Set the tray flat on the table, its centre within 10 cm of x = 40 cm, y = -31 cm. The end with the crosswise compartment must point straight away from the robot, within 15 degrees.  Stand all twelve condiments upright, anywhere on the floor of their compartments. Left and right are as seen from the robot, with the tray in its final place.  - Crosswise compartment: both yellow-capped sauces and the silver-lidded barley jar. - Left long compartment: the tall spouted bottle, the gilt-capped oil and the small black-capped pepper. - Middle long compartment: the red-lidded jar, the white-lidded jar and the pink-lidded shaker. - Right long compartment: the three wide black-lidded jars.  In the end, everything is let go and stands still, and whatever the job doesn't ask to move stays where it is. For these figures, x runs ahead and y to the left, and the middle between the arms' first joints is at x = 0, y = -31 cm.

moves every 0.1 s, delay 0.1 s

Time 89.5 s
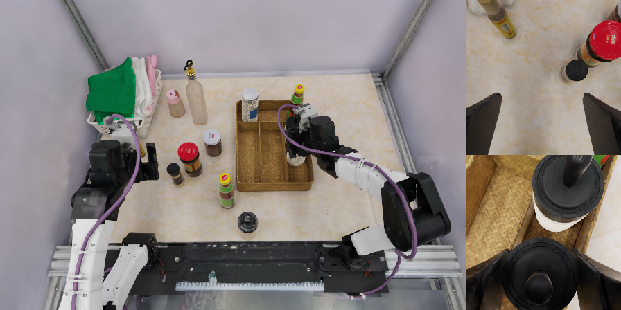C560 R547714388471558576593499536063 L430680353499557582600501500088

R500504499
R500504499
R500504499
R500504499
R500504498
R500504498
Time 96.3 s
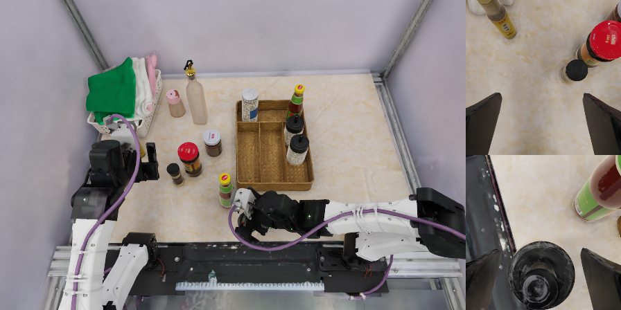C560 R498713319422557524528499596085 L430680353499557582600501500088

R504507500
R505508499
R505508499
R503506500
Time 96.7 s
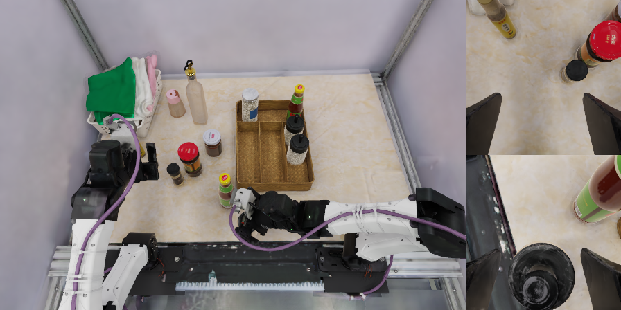C560 R499714319422557524528499596085 L430680353499557582600501500088

R502503500
hold
hold
hold
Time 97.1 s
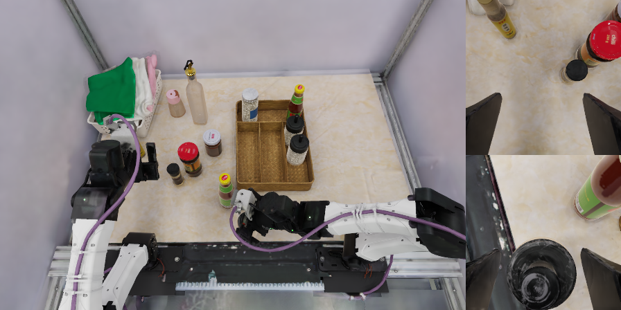C560 R499715319422558524528499596085 L430680353499557582600501500088

hold
R500500501500501500460
R500500500500501500460
R500500500500501500460
R500500500499500500460
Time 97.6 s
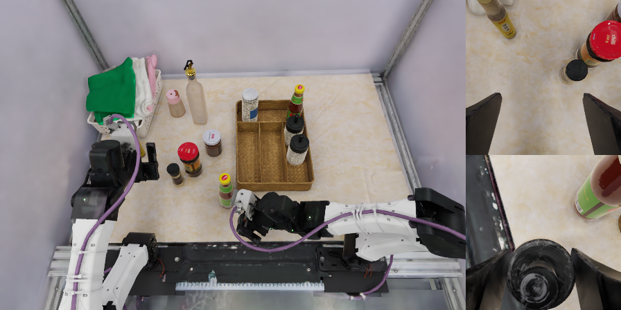C560 R499715319422558524528499596064 L430680353499557582600501500088

R500500500499500500460
R500500500499500500460
R501493499500500499490
R501486499
R499477500500500500490
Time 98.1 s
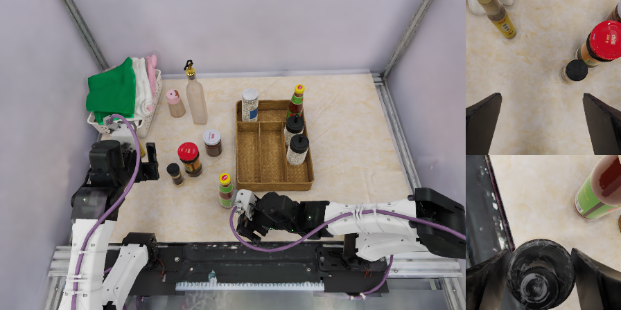C560 R499715319423559524528499596064 L430680353499557582600501500088

R496468501500500502490
R494469501501500504490
R492470502501500506490
R491473502501500507490
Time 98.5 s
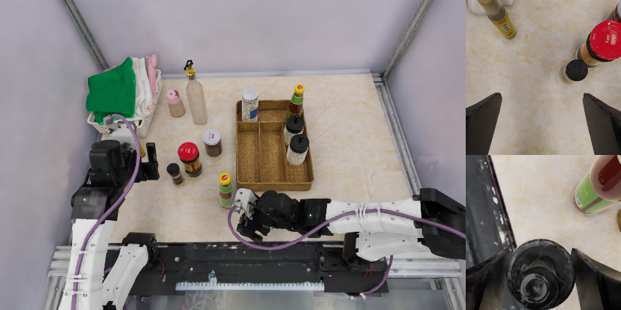C560 R501713318425561523528499596064 L430680353499557582600501500088

R491475502501500506490
R490474503502501507490
R489473503502501508490
R489475503502501508490
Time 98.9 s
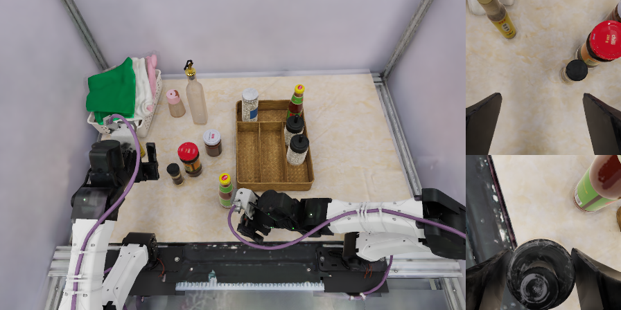C560 R500712318424561523528499596064 L430680353499557582600501500088

R492482501501500506490
R495492500500500503490
R498499499
R500493499500500499490
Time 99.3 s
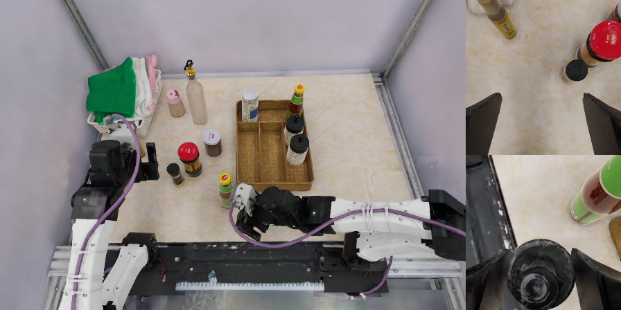C560 R499707319422557524529499596064 L430680353499557582600501500088

R502485499
R509477507500505498490
R518474516500511497490
R532477529500520495490
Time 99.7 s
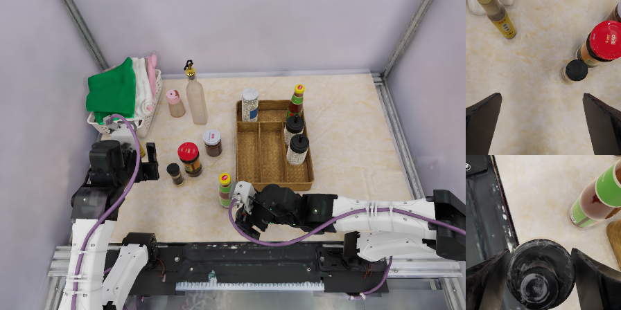C560 R498700319421555525530500595064 L430680353499557582600501500088

R544483539499527494490
R555490550499532492490
R562494553498534492490
R563498552497532492490
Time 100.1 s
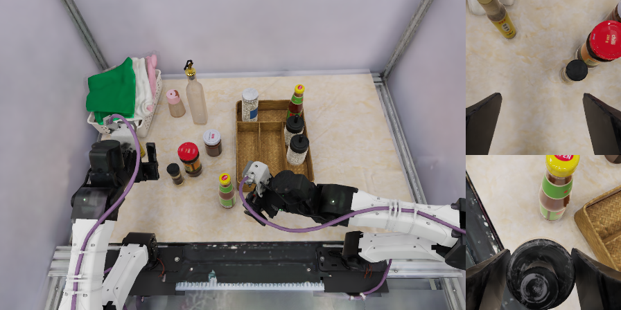C560 R509691332430556545554500584064 L430680353499557582600501500088

R563500550496529494490
R563503550496527495490
R563504550496525496490
R558504551499526497490
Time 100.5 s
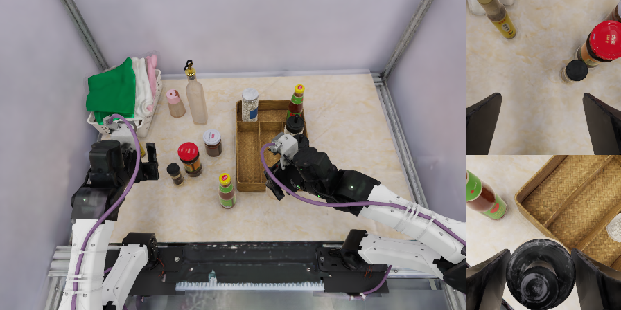C560 R528689349449558564578501562064 L430680353499557582600501500088

R554503553501527498490
R542507546502527498490
R534511543502528498490
R523513533501524499490
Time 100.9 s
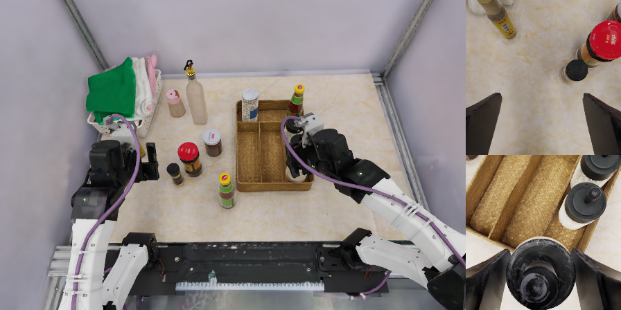C560 R543691363469558575593500538064 L430680353499557582600501500088

R519513525500521499490
R514510516500515499490
R512507511501510499490
R510505508501507499490
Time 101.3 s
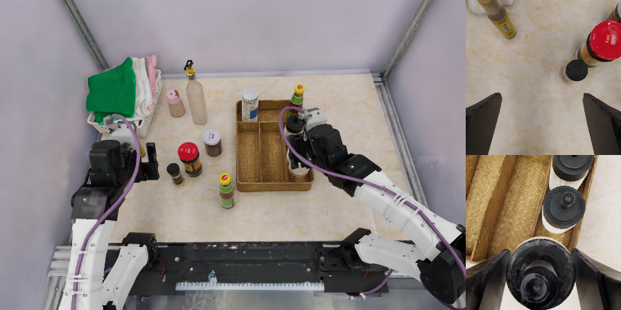C560 R545693367479559578597500526064 L430680353499557582600501500088

R509505506501505498490
R509506505500505498490
R509507505500505498490
R508507504500504498490
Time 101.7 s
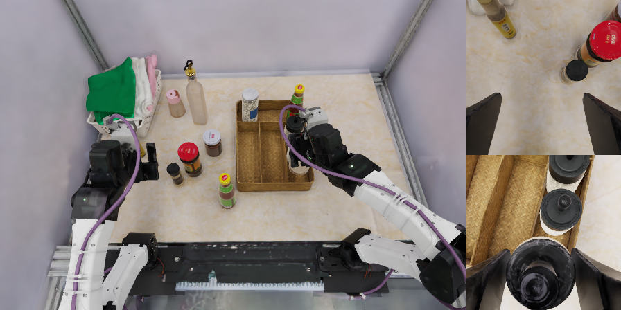C560 R546692368481557580597500524064 L430680353499557582600501500088

R505507502499502498490
R503508500
R501507498
R501505498
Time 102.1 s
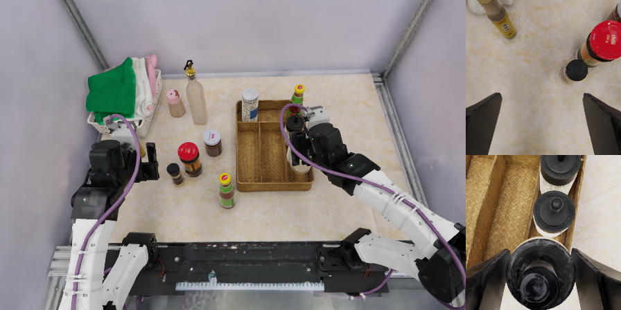C560 R547693369483558580598499521064 L430680353499557582600501500088

R500503498
hold
hold
hold
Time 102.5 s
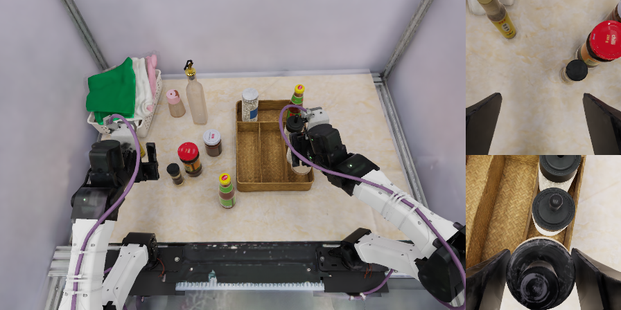C560 R547694369483558580598499521064 L430680353499557582600501500088

hold
R499504499501500500490
R499508499502501501490
R498520498
R498527499502500501490
R496530501503500502490
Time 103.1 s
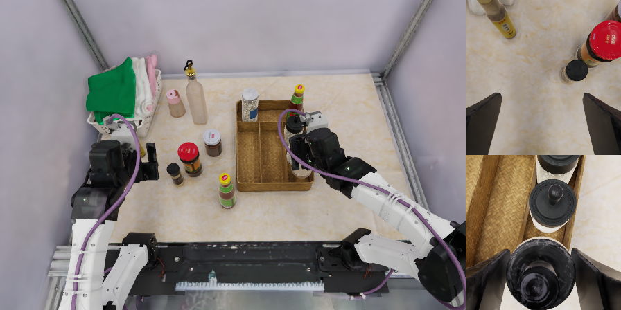C560 R548702368485560579598497521064 L430680353499557582600501500088

R495530503504499503490
R493521505505499504490
R493515506504499503490
R494507505504500503490
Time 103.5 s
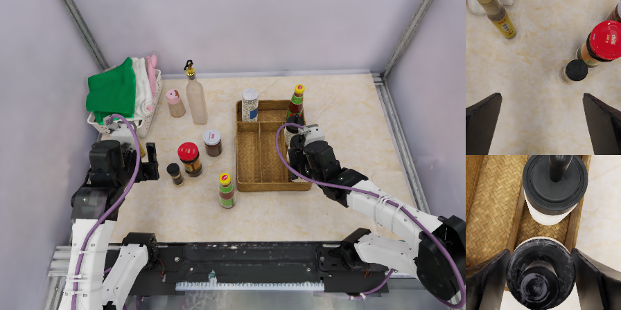C560 R549713367485560578598498521064 L430680353499557582600501500088

R495505504503500502490
R496503502
R497501502
R497499502
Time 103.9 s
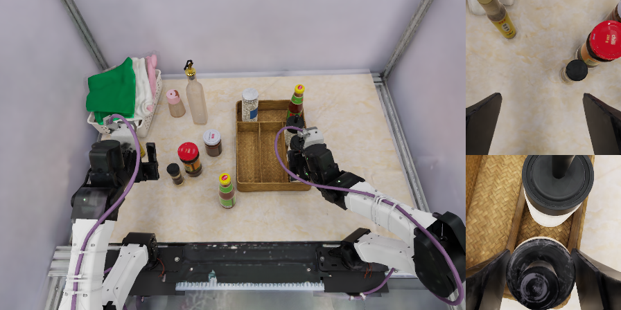C560 R548714368484559579598498520064 L430680353499557582600501500088

R497500501
R498500500
R498500500
hold
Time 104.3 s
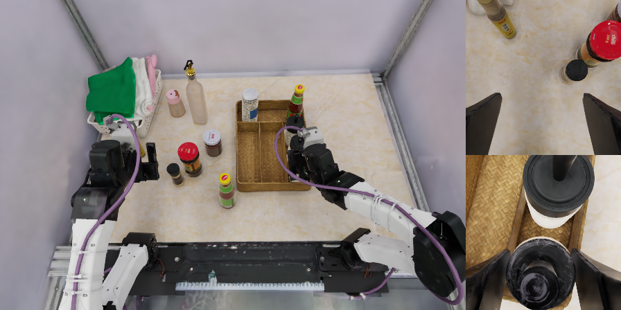C560 R548714368484558580598499520064 L430680353499557582600501500088

R498499500
hold
hold
hold
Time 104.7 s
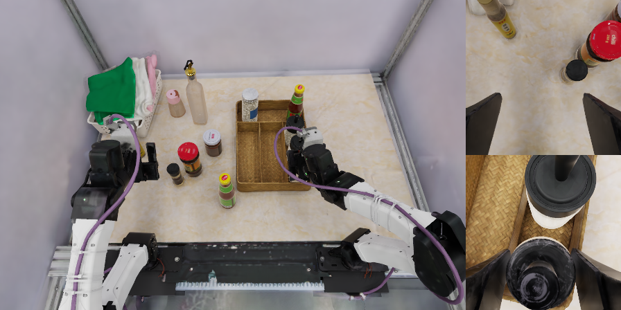C560 R548714368484558580598498521064 L430680353499557582600501500088

hold
R500500500499500500514
R500500500499500500512
R500500500500500500511
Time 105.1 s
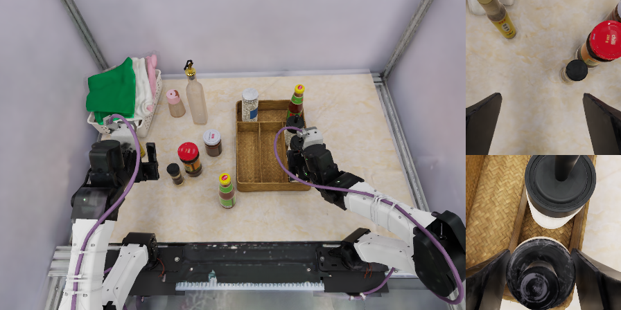C560 R548714368484557580598499521075 L430680353499557582600501500088

hold
R501503498
R501504497
R502497495496499498500
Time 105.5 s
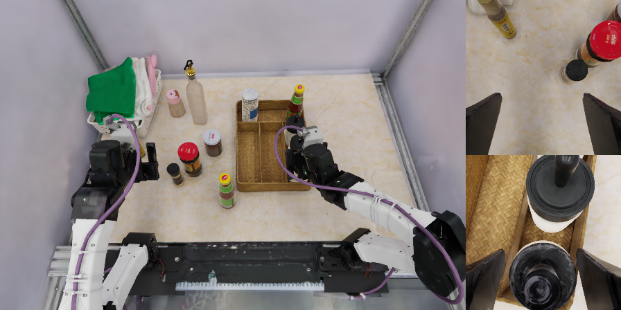C560 R547713369484556581598499520076 L430680353499557582600501500088

R503490494496500498500
R503479495496500498500
R503470495497500499500
R502460494
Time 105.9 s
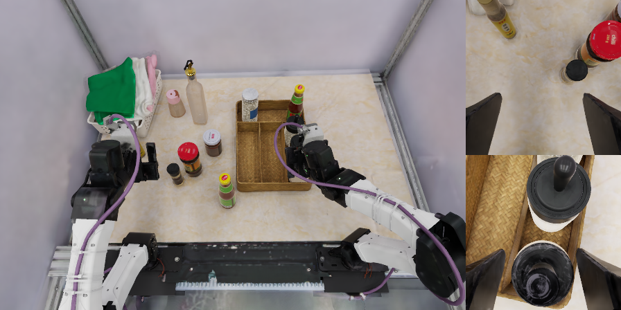C560 R547707369484557580598499520076 L430680353499557582600501500088

R501454493497499497500
R485452487497496497500
R470453481497493496500
R452463472497488496500
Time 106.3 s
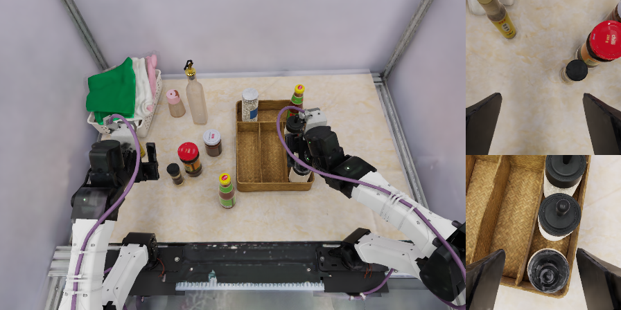C560 R541688368479554582597500524076 L430680353499557582600501500088

R443474470497487495500
R438483468499486496500
R434485469501485498500
R433489468502482501500
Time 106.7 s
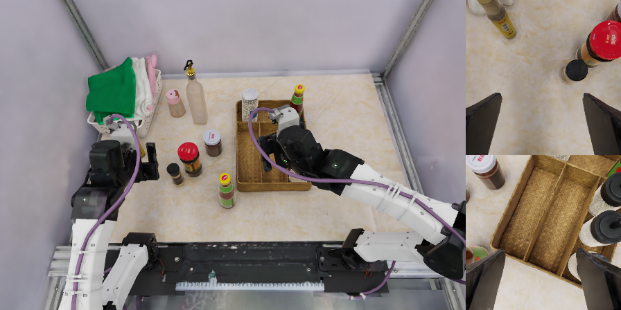C560 R518679358463553576590500544076 L430680353499557582600501500088

R432491466503478502500
R435495470504473504500
R436495474506468505500
R444496482507464507500
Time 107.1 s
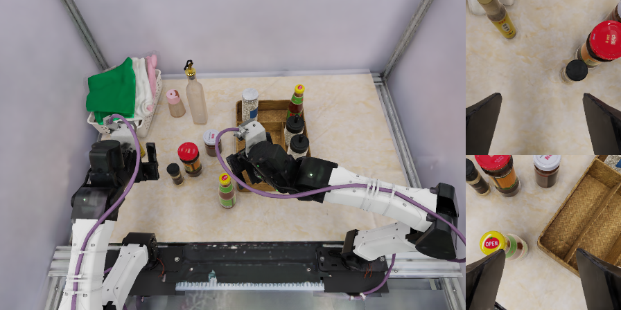C560 R498679348446551566577500563076 L430680353499557582600501500088

R449498485507461508500
R462503488506466505500
R473509492505472502500
R484508495504481501500
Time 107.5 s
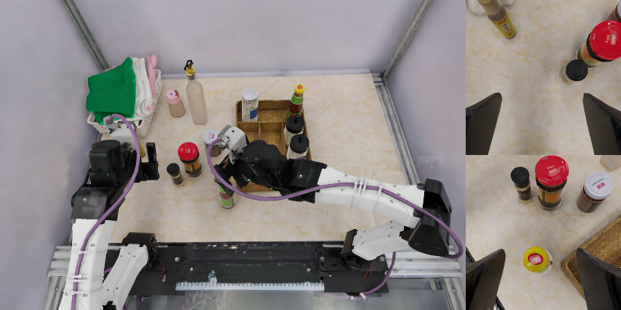C560 R486678345425544550556501583076 L430680353499557582600501500088

R491507495502487500500
R496505496501492500500
R498505498501494500500
R499506500501496499500
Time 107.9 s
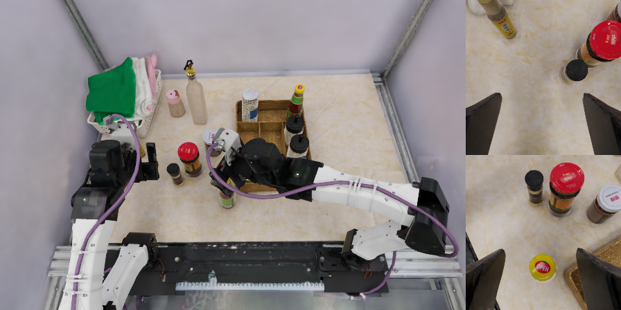C560 R484678344421543544549500587076 L430680353499557582600501500088

R500506501501497499500
R501506501
R500505500
R500503500
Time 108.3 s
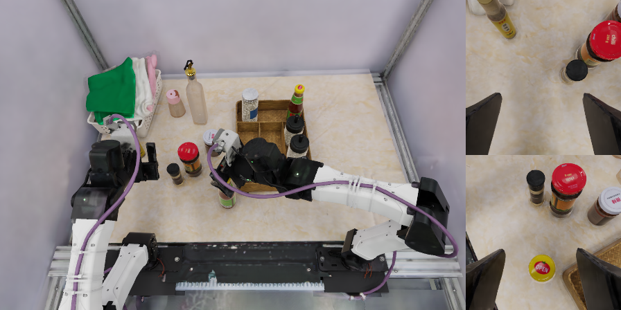C560 R484679344420543542546499589076 L430680353499557582600501500088

hold
hold
hold
hold
R499505501500500501480
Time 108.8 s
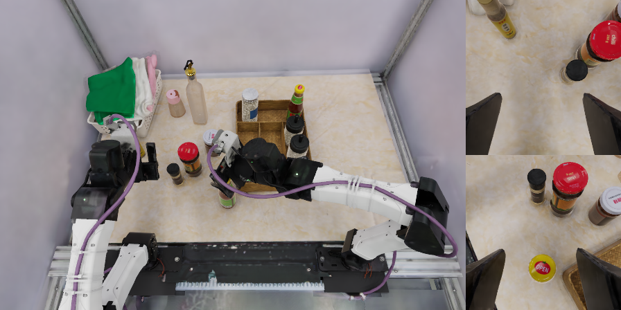C560 R484680344420543542546499589076 L430680353499557582600501500088

R498509501500500502480
R498520501500500502486
R498526501
R499526501
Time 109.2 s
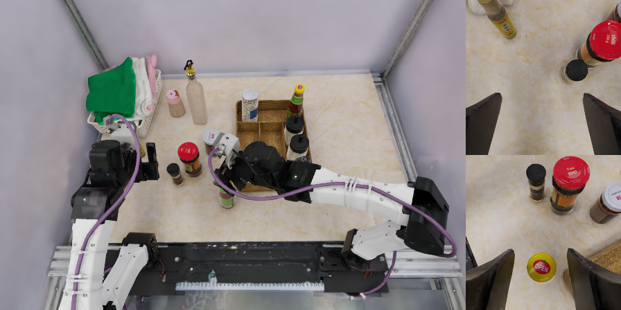C560 R484686344420544542546499589056 L430680353499557582600501500088

R500522501500500501500
R498508502
R496498502
R496494502
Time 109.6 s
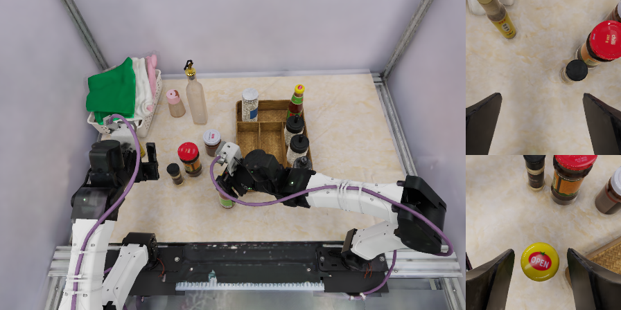C560 R485693344421545541546499589056 L430680353499557582600501500088

R498495501
R499496500
R499497500
R499498500
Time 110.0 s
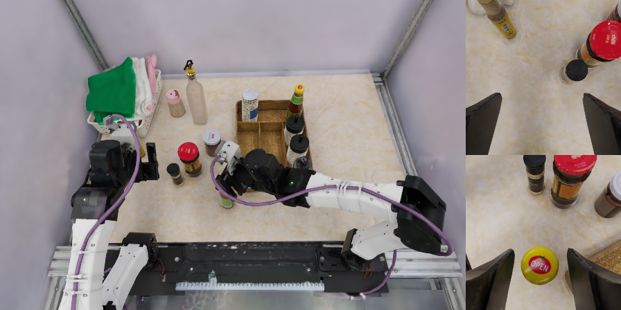C560 R484692344420543542546499589056 L430680353499557582600501500088

R499498500
R499498500
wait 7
R500498500500500500460
R500498500500500500460
R500498500500500500460
R500499500500500500469
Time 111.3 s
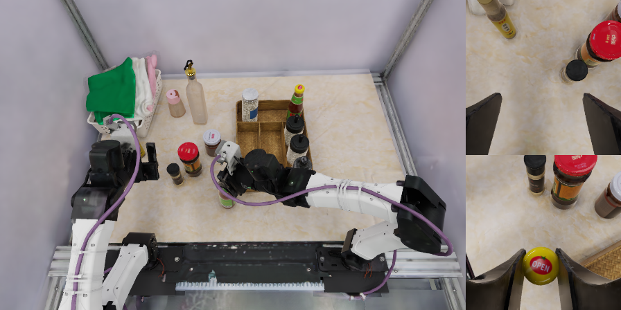C560 R484692344420543541546499589031 L430680353499557582600501500088

R500499500500500500469
R500498500500500500469
R500485500
R499472501501500501490
R497458502502500504490
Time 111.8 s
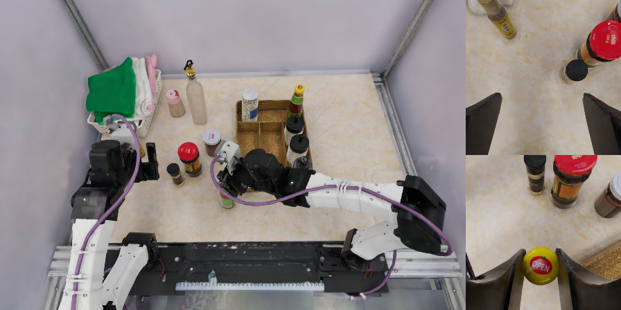C560 R485692344421546541546499589031 L430680353499557582600501500088

R493444504504500509490
R490444506506501512490
R489449506506501513490
R491458505506501512490
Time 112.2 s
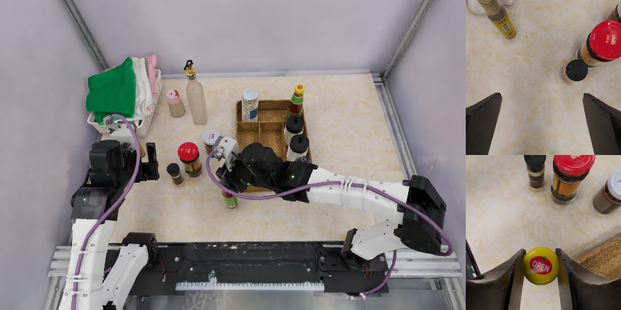C560 R485687344422548540546499589031 L430680353499557582600501500088

R494464504505501511490
R494464505505501511490
R493463505506501511490
R492463505506500511490
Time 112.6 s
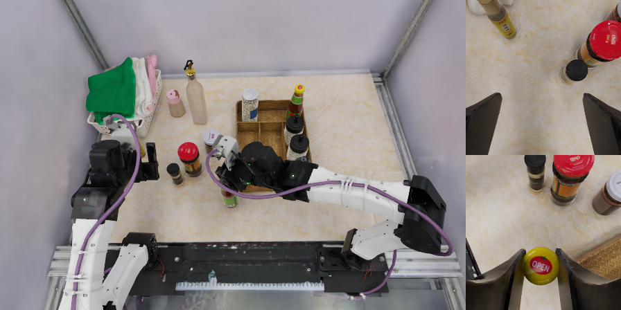C560 R485687344422548540546499589031 L430680353499557582600501500088

R493466504505500511490
R494472503504500510490
R496482502503500507490
R497493502502500503490
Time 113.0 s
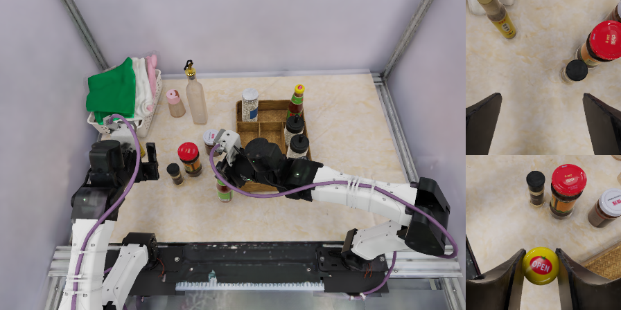C560 R484678345418539542546499589031 L430680353499557582600501500088

R498501501
R500495500499500498490
R502487499498500497490
R507479505498502497490
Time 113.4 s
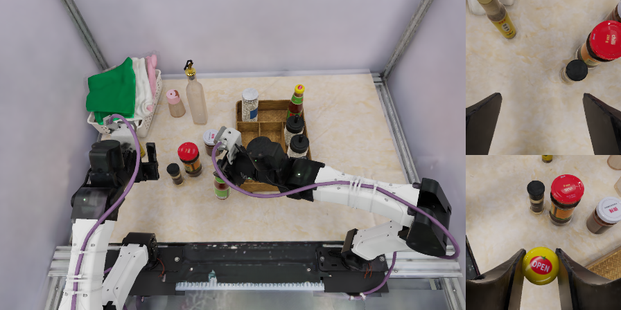C560 R483675346417537543546500589031 L430680353499557582600501500088

R513479509498504496490
R529489521497509494490
R543496532495513492490
R556499543494517491490
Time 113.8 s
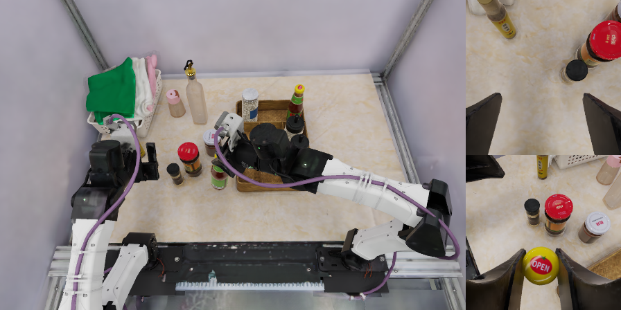C560 R486664351419534548551500586031 L430680353499557582600501500088

R561497548494518492490
R561495548495519494490
R560495548495519494490
R558498547494520494490
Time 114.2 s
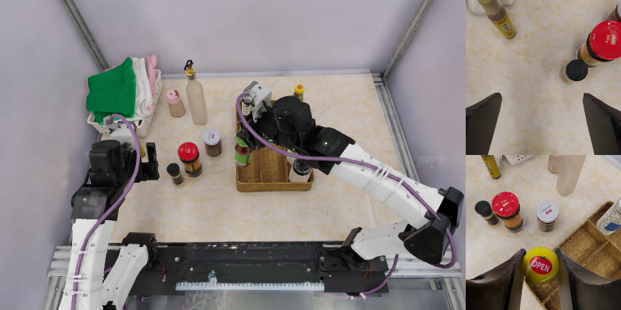C560 R505659370434537565570499571031 L430680353499557582600501500088

R557499548494521494490
R552504553493522494490
R546513558492523494490
R535522566490523494490
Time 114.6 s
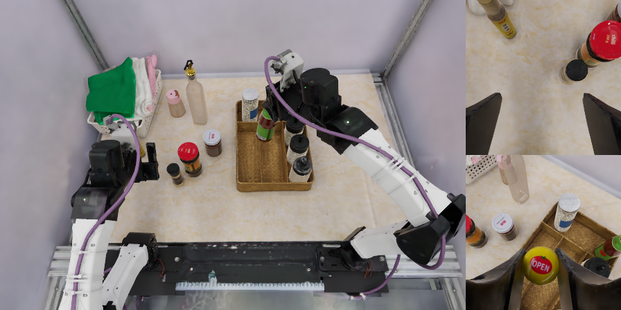C560 R522650387450535579584499554031 L430680353499557582600501500088

R527527571489524494490
R515529574490524495490
R507530575491524496490
R503533568492522497490
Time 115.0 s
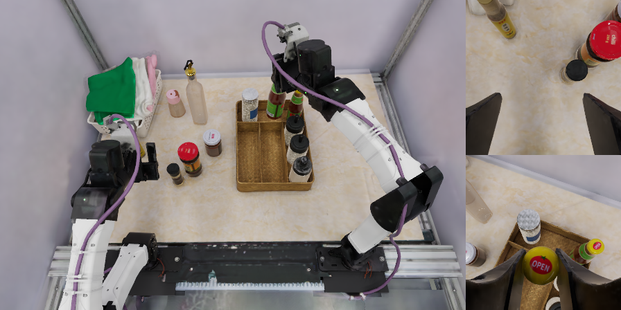C560 R526652411469538587594498534031 L430680353499557582600501500088

R504535562492521497490
R506537546494518498490
R508538534496515499490
R509544515495510499490
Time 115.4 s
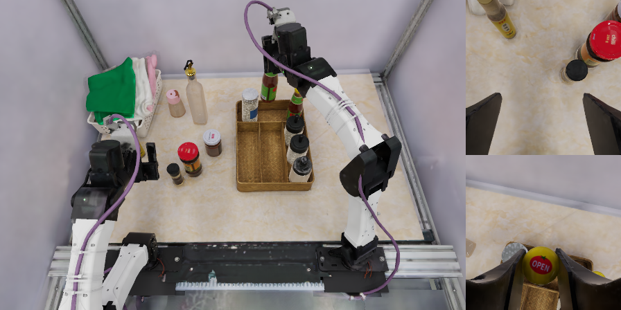C560 R524658429482540590598499520031 L430680353499557582600501500088

R507545506495506499490
R507540503495504499490
R507530500495504498490
R508515499497503499490
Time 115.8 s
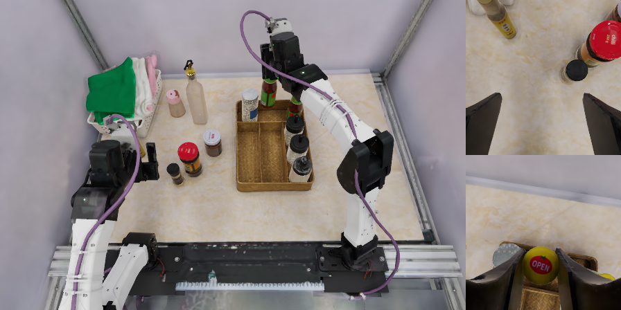C560 R524667430485543589598499517031 L430680353499557582600501500088

R507508500499503499490
R507510499498503499490
R508511498497503499490
R508512498497503498490
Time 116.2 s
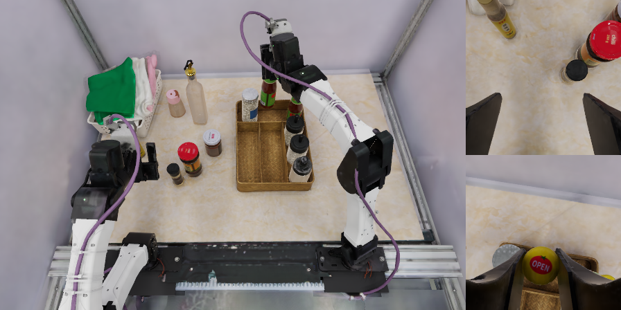C560 R524667431485542590599500517031 L430680353499557582600501500088

R507510498497503498490
R505505498498502499490
R502501498
R501501497
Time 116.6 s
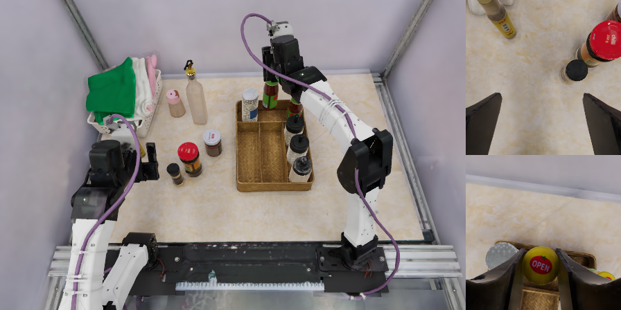C560 R526669431487543589599499514031 L430680353499557582600501500088

R501501497
R501501497
R501501497
R500501498
R500500498
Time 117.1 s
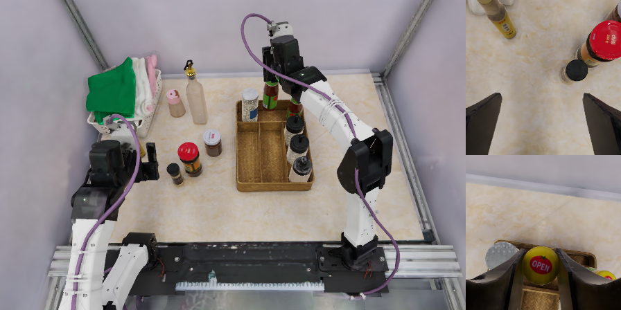C560 R526670431488544589599499514031 L430680353499557582600501500088

hold
R500498499
R500498499
R500498499
R500497500
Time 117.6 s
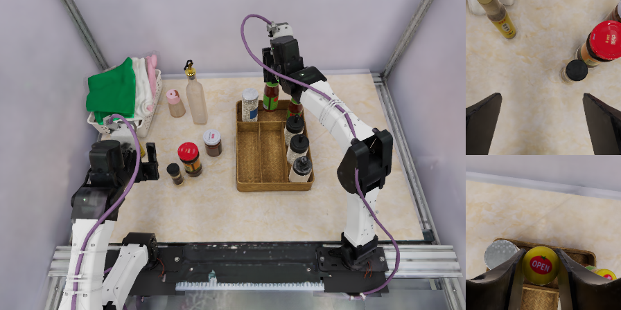C560 R526671430488545589599499514031 L430680353499557582600501500088

R500497500
R500496500
R500496500
R499497500
R499498500
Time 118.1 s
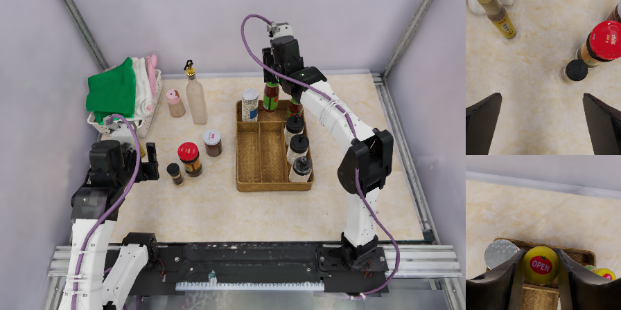C560 R526670430488544589599499514031 L430680353499557582600501500088

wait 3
R498503502501500500490
R497507502502500500490
R496517502
R496526502
